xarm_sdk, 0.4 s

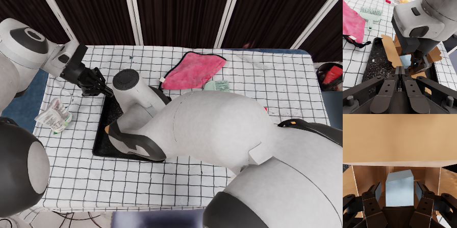R 479 93 59, 0 -1 -100, 24 -97 1, 59. L 552 199 184, -25 -71 -65, -96 8 28, 1. Camera 193 -11 853, 38 -1 -93, -2 -100 1
right.set_servo_cartesian([478.8, 93.0, 59.3, 179.6, 0.1, 14.2])
right.set_gripper_position(594)
left.set_servo_cartesian([551.8, 198.9, 184.1, 156.4, -44.7, -77.7])
left.set_gripper_position(10)

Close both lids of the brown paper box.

right.set_servo_cartesian([477.3, 89.9, 109.2, 179.7, -0.1, 14.2])
right.set_gripper_position(195)
left.set_servo_cartesian([551.7, 198.9, 184.2, 156.3, -44.6, -77.6])
left.set_gripper_position(0)
